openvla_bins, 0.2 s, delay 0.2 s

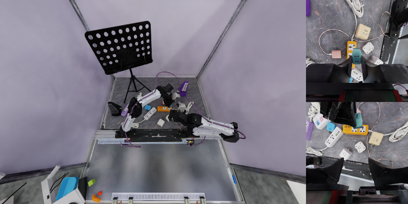R 184 130 808, -22 -23 95, 97 3 24, 87. L 162 28 901, 59 50 64, 5 77 -64, 26. Camera 941, -1 -48 -88

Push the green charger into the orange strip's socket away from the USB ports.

129 136 125 112 125 138 251 132 136 136 135 127 134 35
